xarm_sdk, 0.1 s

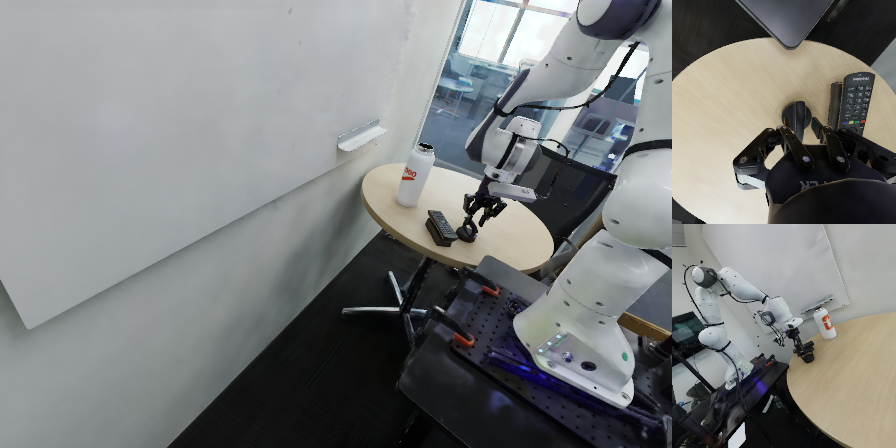R 378 280 71, -1 0 -100, -63 77 1, 44. Camera -687 171 581, 72 43 -55, 60 -77 19
arm.set_servo_cartesian([377.6, 280.3, 70.6, 179.6, -0.4, -140.6])
arm.set_gripper_position(430)

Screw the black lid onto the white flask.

arm.set_servo_cartesian([384.9, 285.5, 58.1, 180.3, 0.2, -140.8])
arm.set_gripper_position(428)
